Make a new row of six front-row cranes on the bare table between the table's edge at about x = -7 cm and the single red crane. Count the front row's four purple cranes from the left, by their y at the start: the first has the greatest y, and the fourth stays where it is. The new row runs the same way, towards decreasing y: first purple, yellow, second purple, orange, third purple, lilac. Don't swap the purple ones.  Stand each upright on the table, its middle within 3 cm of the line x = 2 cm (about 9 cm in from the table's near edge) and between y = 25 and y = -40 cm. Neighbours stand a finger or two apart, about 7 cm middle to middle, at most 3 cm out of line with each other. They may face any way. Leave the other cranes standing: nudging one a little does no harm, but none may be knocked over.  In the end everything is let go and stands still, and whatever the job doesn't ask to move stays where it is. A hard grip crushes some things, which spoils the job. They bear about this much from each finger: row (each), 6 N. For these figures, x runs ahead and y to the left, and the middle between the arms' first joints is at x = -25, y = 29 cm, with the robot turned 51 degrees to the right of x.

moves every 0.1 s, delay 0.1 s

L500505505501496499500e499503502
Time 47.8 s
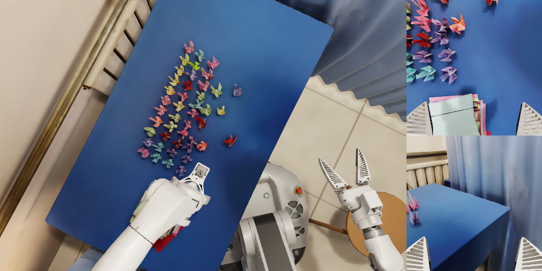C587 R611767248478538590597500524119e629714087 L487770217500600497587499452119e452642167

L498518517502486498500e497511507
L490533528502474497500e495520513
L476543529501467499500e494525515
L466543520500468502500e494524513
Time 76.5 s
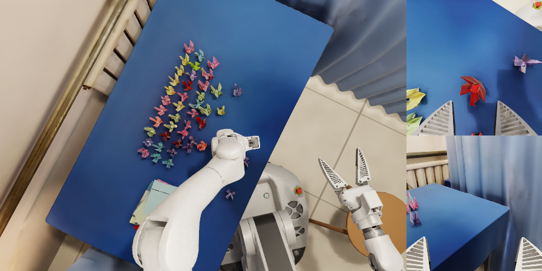C587 R611767248478538590597500524119e629714087 L517795257505600507510507401056e489642204

L447498493496515504500e494494494
L456497490496512504500e495496495
L472497493497507503500e497497497
L490497498499503501500e499499498
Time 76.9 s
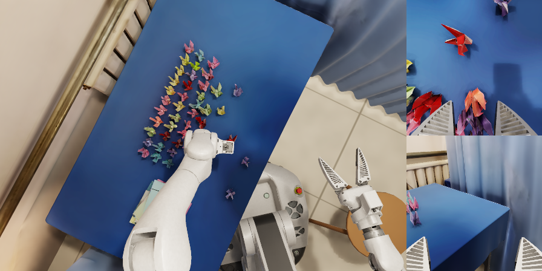C587 R611767248478538590597500524119e629714087 L497795253501600500491500400056e487640202

L497499501
L498500501
L498500501
L498500501
L498500501
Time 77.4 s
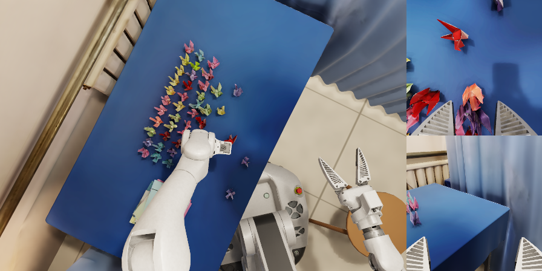C587 R611767248478538590597500524119e629714087 L496795253500600500490500401056e487640202

hold
hold
hold
L499505501500500500488
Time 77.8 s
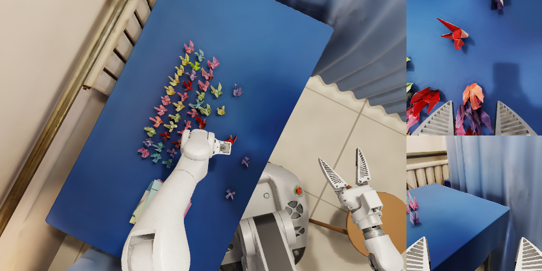C587 R611767248478538590597500524119e629714087 L496795253500600500489500401056e487640202

L499510502500499500488
L499509501500499500495
L500509500e491509502
L500510500e490511502
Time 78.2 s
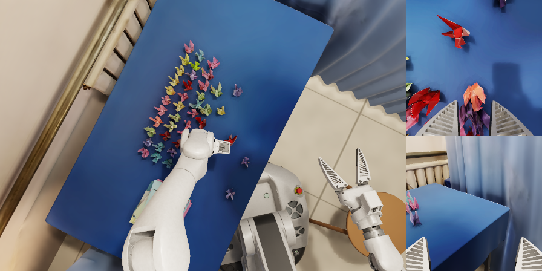C587 R611767248478538590597500524119e629714087 L496797254500600501490501401043e487642203

L498512498
L499510499
L500509500
L500508500
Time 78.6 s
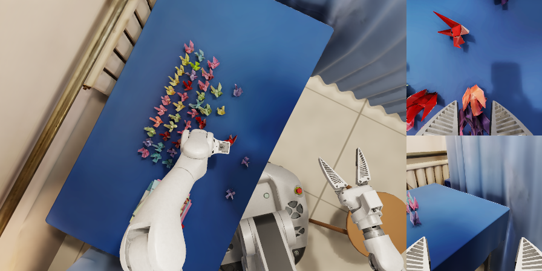C587 R611767248478538590597500524119e629714087 L495801253501600500490500400043e484646204

L499507501e493508502
L499507501e493508501
L498507498
L500506499
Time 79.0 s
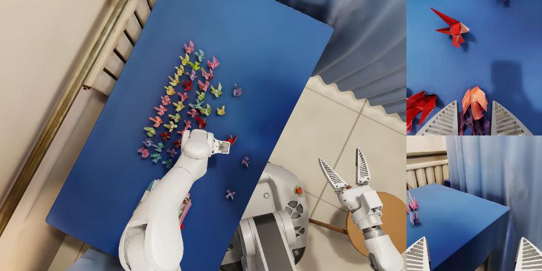C587 R611767248478538590597500524119e629714087 L495804253501600500490500401043e483648205

L500505501
L499504501
L499504501
L500504501
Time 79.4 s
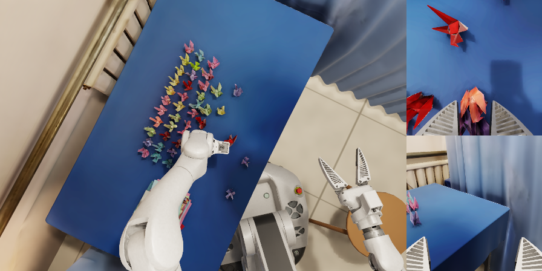C587 R611767248478538590597500524119e629714087 L495805253501600500490500400043e482649205

L500503501e495505500
L500503501e494505500
L498504499
L499503499
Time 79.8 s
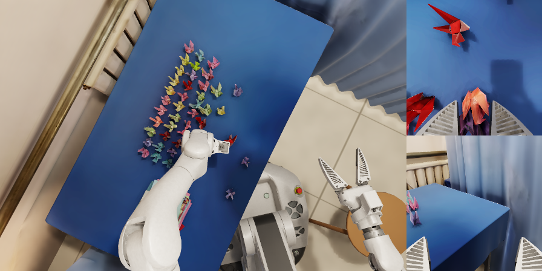C587 R611767248478538590597500524119e629714087 L495807254500600501490501401043e481651205

L500503500
L500503500
L500503500
L500502501
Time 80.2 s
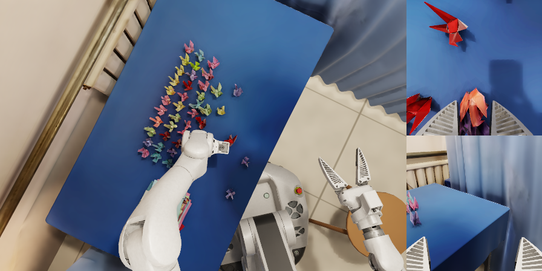C587 R611767248478538590597500524119e629714087 L495808253501600500490500400043e481652206

L499502501
L499503502
L500503501
hold
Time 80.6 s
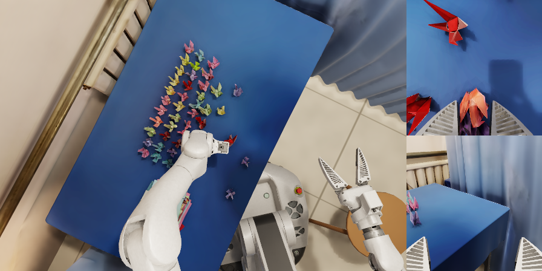C587 R611767248478538590597500524119e629714087 L495809253500600500490500400043e481652206

hold
hold
hold
hold
hold
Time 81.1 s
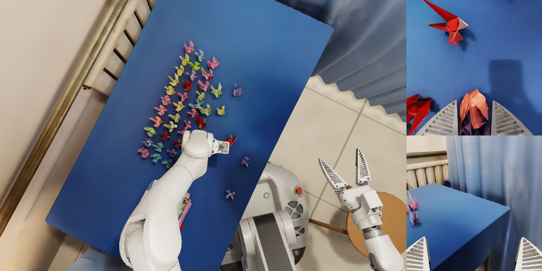C587 R611767248478538590597500524119e629714087 L495809254500600500490500400043e481653206

L500500500500500500492
L500500500500500500492
hold
hold
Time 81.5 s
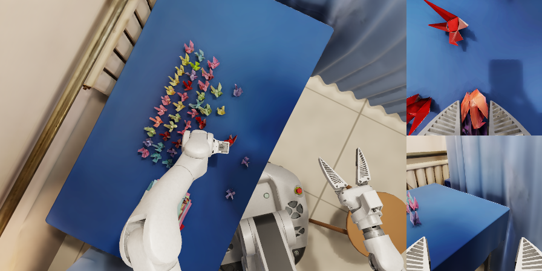C587 R611767248478538590597500524119e629714087 L495809254500600500490500400037e481652206

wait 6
L500485500
L500470500
L499455502
L499447501
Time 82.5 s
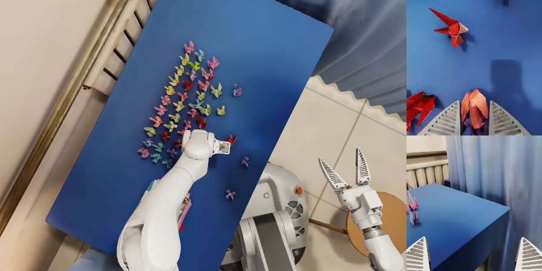C587 R611767248478538590597500524119e629714087 L496801253500600500489500401036e481647203

L499443501
L500442501
L500465501
L502487501
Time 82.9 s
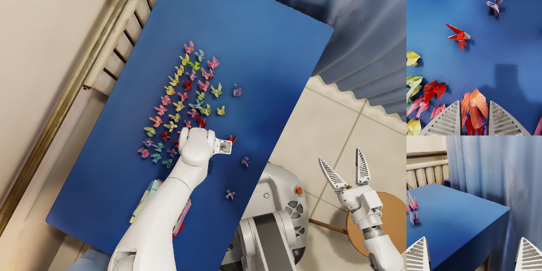C587 R611767248478538590597500524119e629714087 L495781254499600500490500401036e481635195

L503499498
L502500498
L502500498
L502500498
L501500498
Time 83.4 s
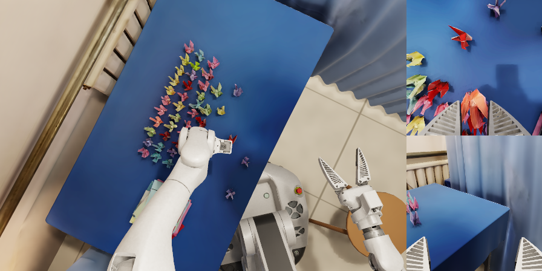C587 R611767248478538590597500524119e629714087 L495779254500600501490501401036e481634194

hold
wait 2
L509501506501499500500e506501505
L535506518502497501500e522506517
L566515526503495502500e541514530
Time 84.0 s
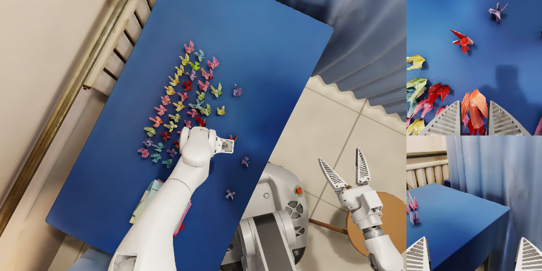C587 R611767248478538590597500524119e629714087 L499779256501600501492501400036e483634196

L589526514502494502500e553522535
L597532492499495501500e556527532
L587531474496497501500e550527525
L557523474496499501500e534521515
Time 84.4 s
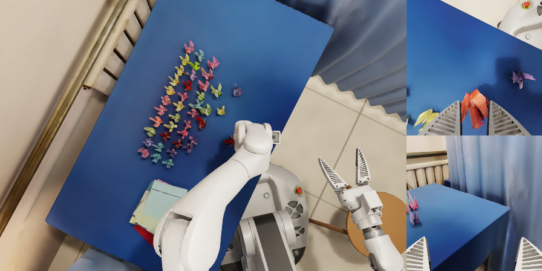C587 R611767248478538590597500524119e629714087 L536787260501600503500503400036e501641206

L521512486e515511507
L503504497
hold
hold
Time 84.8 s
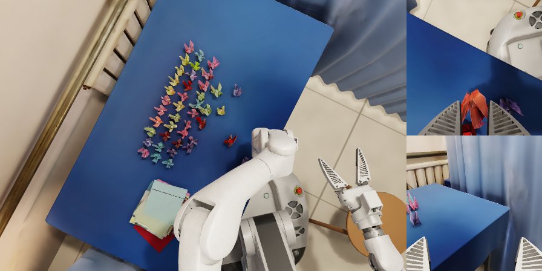C587 R611767248478538590597500524119e629714087 L546791254501600500500500400036e508646210

hold
L500506501
L500512500
L499515499
L498515500
L499514500
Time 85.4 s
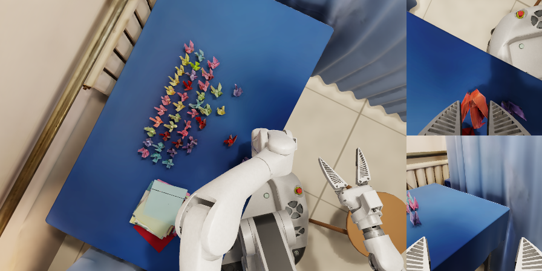C587 R611767248478538590597500524119e629714087 L546795254501600500501500400036e508648211

L500512501
L500511502
L500510502
L500509501
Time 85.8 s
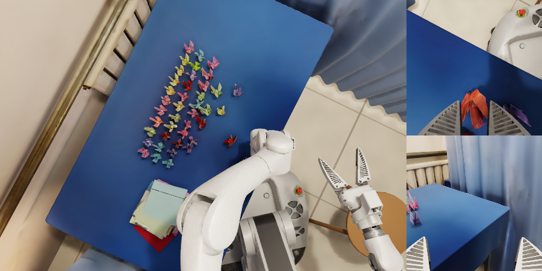C587 R611767248478538590597500524119e629714087 L546800254501600500501500400036e509651213

L500508501
L500508502
L500507502
L499506502
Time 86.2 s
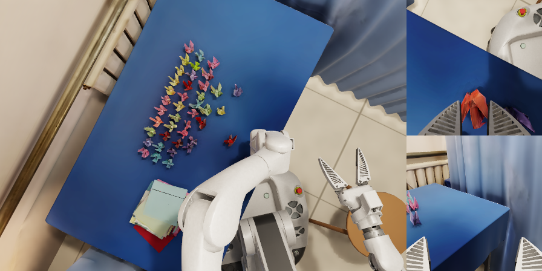C587 R611767248478538590597500524119e629714087 L546803254501600500501500400036e509653213

L499506502
L500506502
L500505502
L500504502
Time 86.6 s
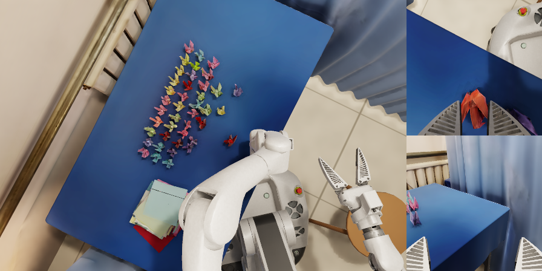C587 R611767248478538590597500524119e629714087 L546805254501600500501500400036e509655214

L499504502
L499504502
L500504502
L500503502
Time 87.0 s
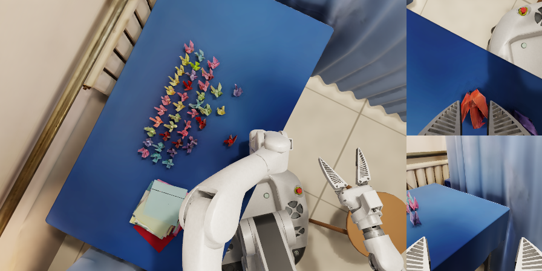C587 R611767248478538590597500524119e629714087 L546806254501600500501500400036e509656214

L499503502
L499503502
L500503502
L500503502
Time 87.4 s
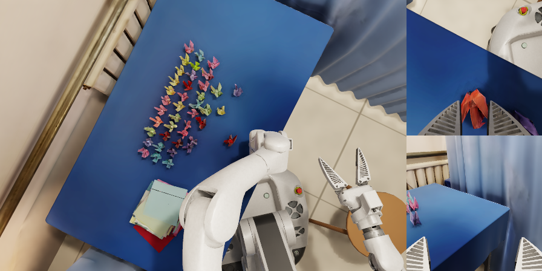C587 R611767248478538590597500524119e629714087 L546807254501600500501500400036e509657215

L499504502
L499504502
L500503502
L500503503
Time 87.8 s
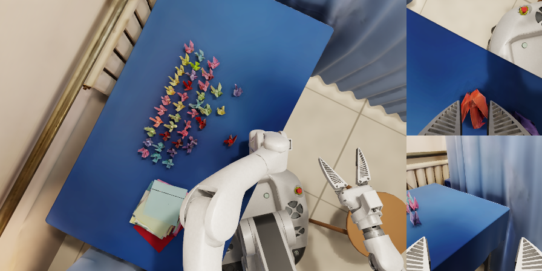C587 R611767248478538590597500524119e629714087 L546808254501600500501500400036e510657215

L500502503
L499501502
hold
hold
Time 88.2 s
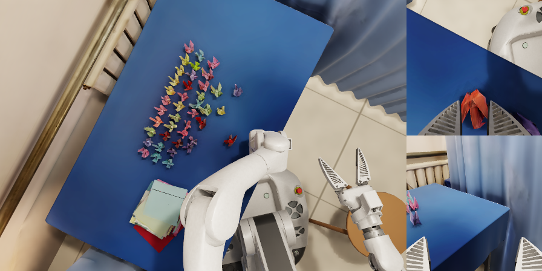C587 R611767248478538590597500524119e629714087 L546809254501600500501500400036e510658215

hold
hold
hold
L500495500500500500517
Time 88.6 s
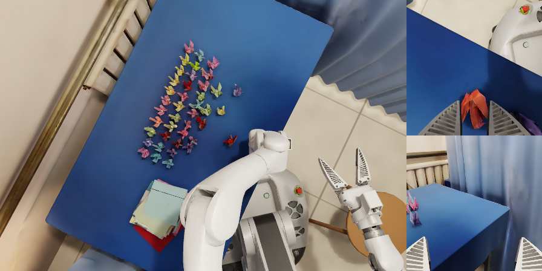C587 R611767248478538590597500524119e629714087 L546809255501600501501501400036e510658215

L500490500500500500517
L500479500500499500509
L501470500
L499461500
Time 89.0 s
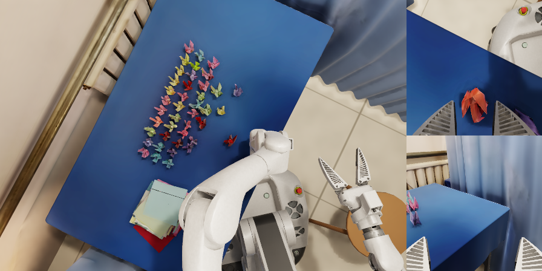C587 R611767248478538590597500524119e629714087 L546804255501600501500501400052e509654213

L499454500
L499470501
L499489501
L499498498
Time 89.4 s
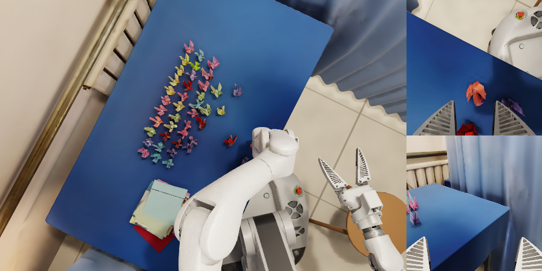C587 R611767248478538590597500524119e629714087 L546791255501600501500501400052e508645210

L499499498
L500499498
L500499498
hold
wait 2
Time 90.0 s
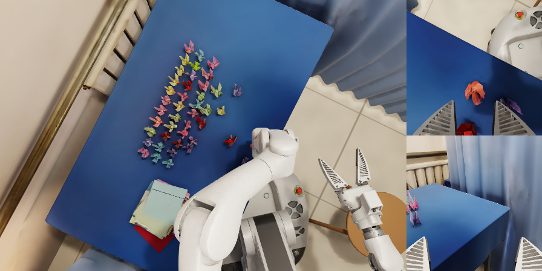C587 R611767248478538590597500524119e629714087 L546791255500600501501501400052e508645210

hold
L500501501e501501500
L499502505500495499500e500501501
L499503510501489497500e497502501
L495505517502484495500e495503501
L491506522503480495500e492504502
L489505529505477494500e491505502
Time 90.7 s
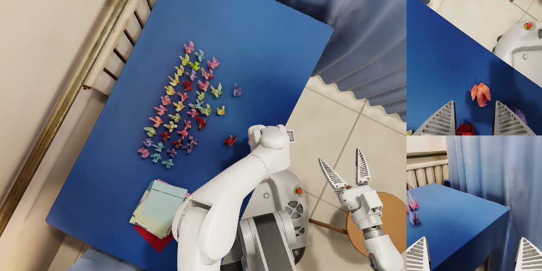C587 R611767248478538590597500524119e629714087 L545792259505600502519501402052e507646210

L483505531505474495500e491505502
L478503535505472496500e491506502
L472503535505471496500e490507502
L465503533505470498500e490507502
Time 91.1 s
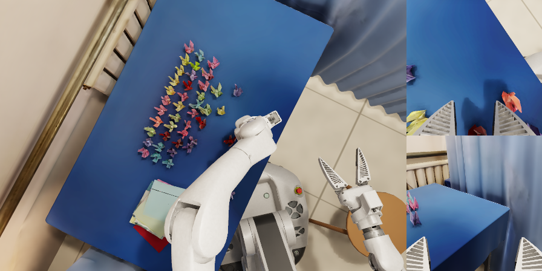C587 R611767248478538590597500524119e629714087 L538793271509599511555504417052e503648210

L463502531504471499500e490506502
L461502526503474500500e491506501
L461502520503477500500e492505501
L466501514502480501500e493504500
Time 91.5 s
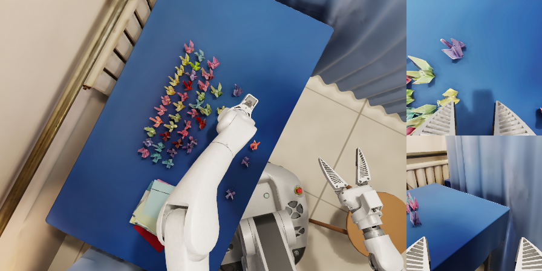C587 R611767248478538590597500524119e629714087 L523794281505598519583506445052e500650211

L474499512502485501500e495503500
L483501507501492501500e497502500
L492501504501497500500e498502500
L497501502
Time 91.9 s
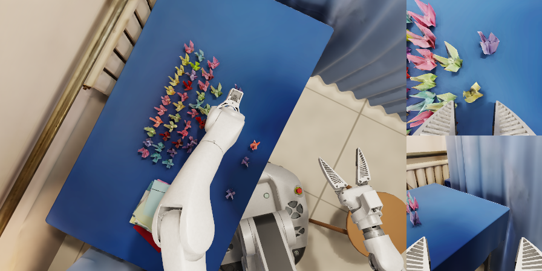C587 R611767248478538590597500524119e629714087 L515794284500598521592508461052e498651211

L498501501
hold
L499500502
L499500501
L499500501
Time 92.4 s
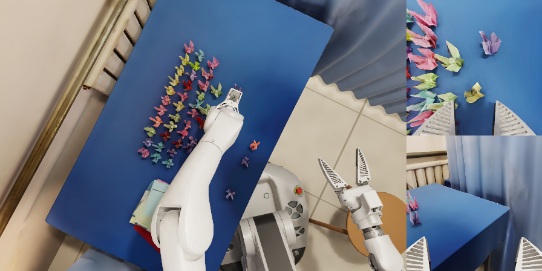C587 R611767248478538590597500524119e629714087 L514794284501598521592508461052e498651211

hold
hold
L500505504495500501491
L501510507491500501491
L502512503490500501500
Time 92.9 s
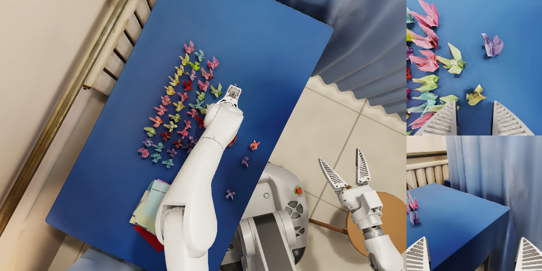C587 R611767248478538590597500524119e629714087 L514795286501598518592506462045e500654212

L502513500495501501500
L501513498
L500512498
L499511500
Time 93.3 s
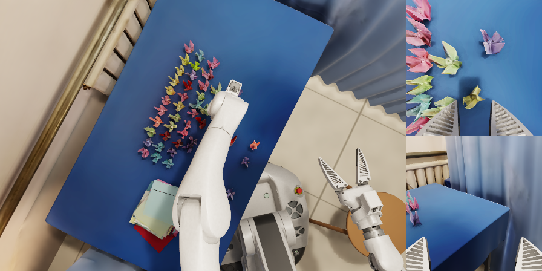C587 R611767248478538590597500524119e629714087 L515799287500599511592504461042e507661216

L499510501
L499509501
L499508501
L499507501
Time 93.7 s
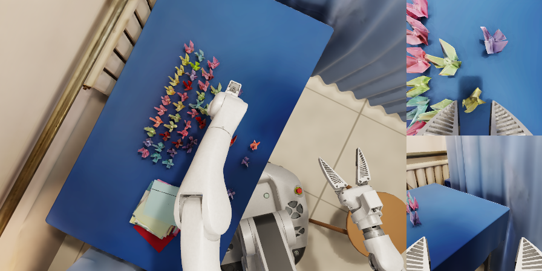C587 R611767248478538590597500524119e629714087 L515802287500599511592504461042e508664217

L500507500
L500506500
L499505500
L499505501
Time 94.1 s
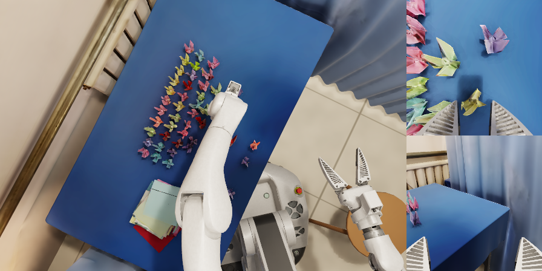C587 R611767248478538590597500524119e629714087 L515805287500599511592504461042e508666217

L499505501
L499505500
L499504500
L499503500
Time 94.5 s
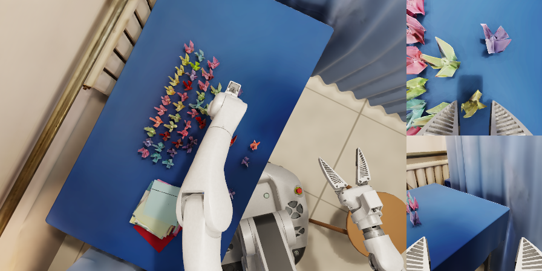C587 R611767248478538590597500524119e629714087 L515806287500599511592504461042e508667217

L500503500
L499504500
L499504501
L499503501
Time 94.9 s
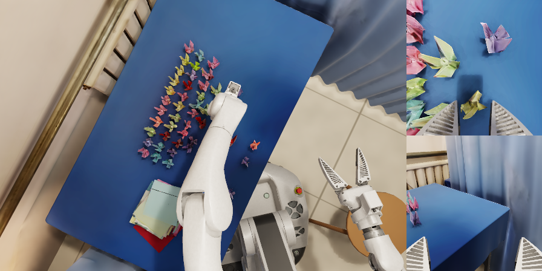C587 R611767248478538590597500524119e629714087 L515807288500599511592504461042e509668217

L500503500
L499504499
L499504500
L499503500
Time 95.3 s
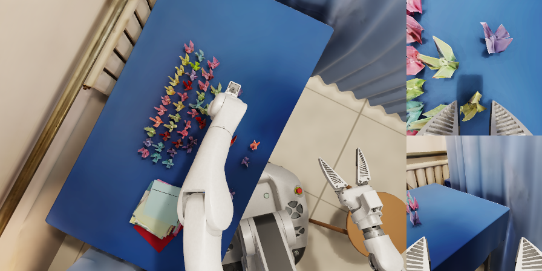C587 R611767248478538590597500524119e629714087 L515808288500599511592504461042e509669217

L499503500
L499502500
hold
hold
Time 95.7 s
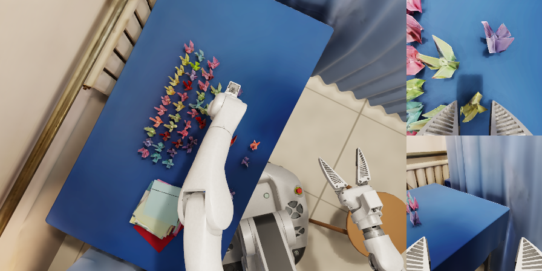C587 R611767248478538590597500524119e629714087 L515809288500599511592504461042e509669218

hold
hold
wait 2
L500500500500500500492
L500500500500500500492
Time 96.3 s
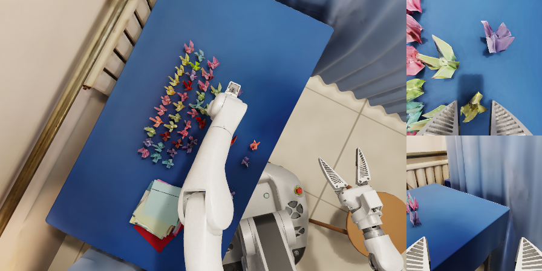C587 R611767248478538590597500524119e629714087 L514809288500599511592505461040e509670218

hold
hold
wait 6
L500488500
L500476500
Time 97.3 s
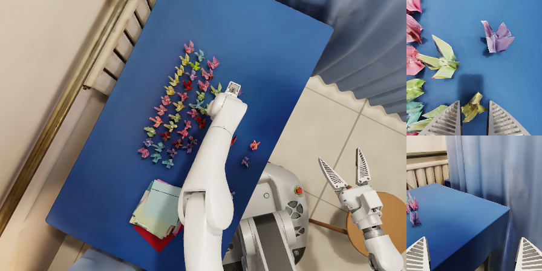C587 R611767248478538590597500524119e629714087 L514808288500599511592505461036e509669217

L500463500
L501456499
L500452500
L500450500
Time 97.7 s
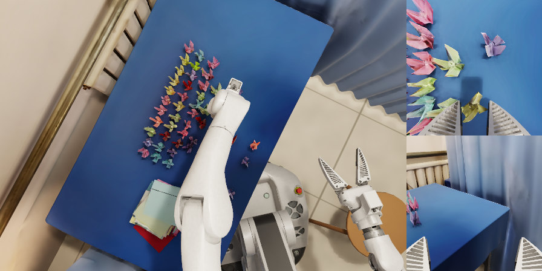C587 R611767248478538590597500524119e629714087 L514795288499599512592505460036e508660215

L502450499
L502450499
L502470498
L500488499
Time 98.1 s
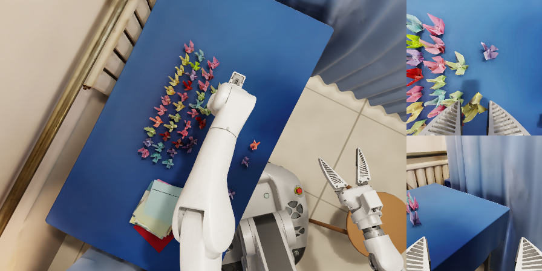C587 R611767248478538590597500524119e629714087 L514777288500599512592505460036e508650212

L501498498
L501499498
L501500498
L502500497
L502500498
hold
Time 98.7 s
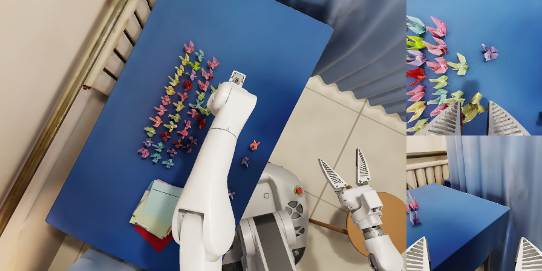C587 R611767248478538590597500524119e629714087 L514775288500599512592505461036e508648211

hold
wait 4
L498501499e500501500
L494504495499502501500e497500500
L489509490498505503500e494499499
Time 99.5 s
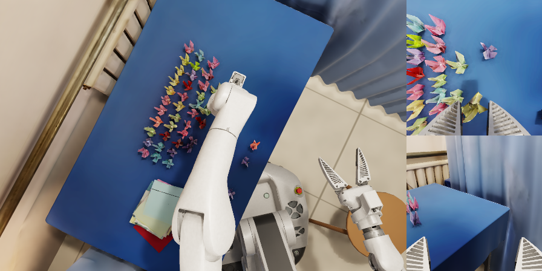C587 R611767248478538590597500524119e629714087 L514775287500599511592505460036e508648211

L484514484498508505500e491497498
L482519477498511506500e487495497
L481519475498514506500e484494496
L483520472497517505500e483494495
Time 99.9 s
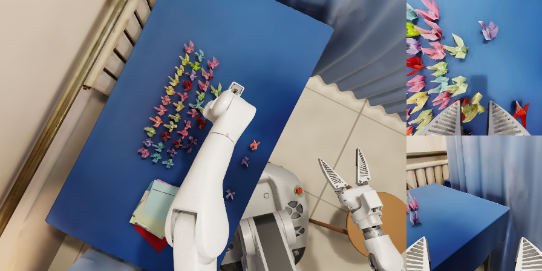C587 R611767248478538590597500524119e629714087 L508781279494599508585510449036e504647210

L489520469497519504500e482494494
L495520466497521503500e480494493
L502519463498523502500e479494492
L510518461498524500500e479494491
